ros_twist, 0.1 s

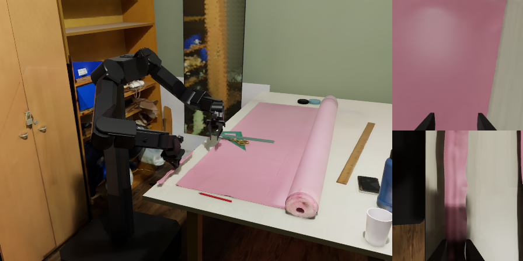R 354 -203 37, 1 42 -91, 100 -6 -1, 14. L 464 51 100, 11 -64 -76, -98 -18 1, 33. Camera 996 -1663 796, -33 88 -34, 94 35 0

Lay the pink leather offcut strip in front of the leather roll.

right_twist: {linear: {x: 0.000, y: 0.004, z: -0.001}, angular: {x: 0.00, y: 0.00, z: 0.00}}
right_gripper: {position: 0.009}
left_twist: {linear: {x: 0.000, y: 0.000, z: 0.000}, angular: {x: 0.00, y: 0.00, z: 0.00}}
left_gripper: {position: 0.032}
